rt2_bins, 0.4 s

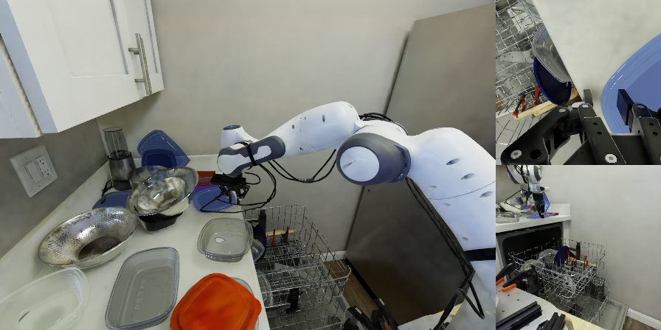R 662 377 19, 7 -4 -100, 49 87 0, 32. Camera -89 531 551, 87 -25 -42, -27 -96 1

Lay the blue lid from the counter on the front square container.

0 128 128 128 129 128 128 255
